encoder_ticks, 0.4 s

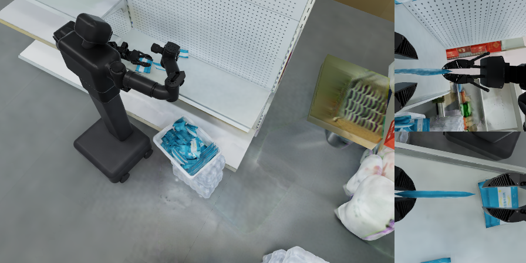R joints 86 -103 -82 -133 -15 31 64, 372 -212 140, 8 30 -95, 93 31 17, 8. L joints -6 38 -46 -111 16 -11 -21, 338 -79 112, 32 -95 1, -93 -31 -17, 33. Camera -527 -1177 1715, 37 28 -89, 64 -77 2
3023,881,1118,531,1878,2405,2772,8,1982,2483,1522,787,2236,1927,1811,33

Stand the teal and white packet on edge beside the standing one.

3024,881,1118,532,1878,2404,2772,0,1961,2437,1501,802,2212,1957,1820,28
